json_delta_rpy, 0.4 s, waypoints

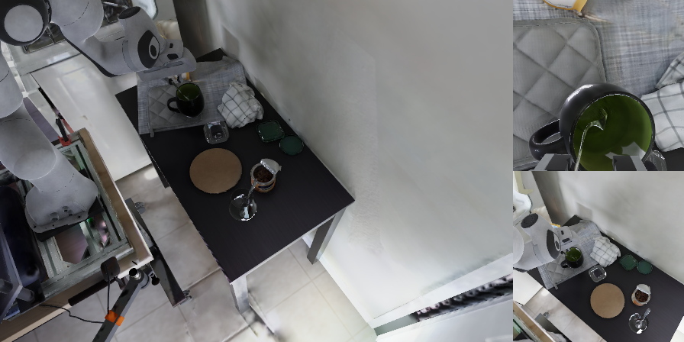R 464 174 174, 23 -13 -96, 84 -48 27, 24. Camera 236 -742 1097, 26 43 -87, 85 -53 0

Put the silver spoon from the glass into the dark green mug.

{"arm": {"position": {"x": -11.3, "y": -23.7, "z": 57.6}, "rotation": {"roll": -0.8, "pitch": 0.5, "yaw": -8.9}, "grip": 0.33}}
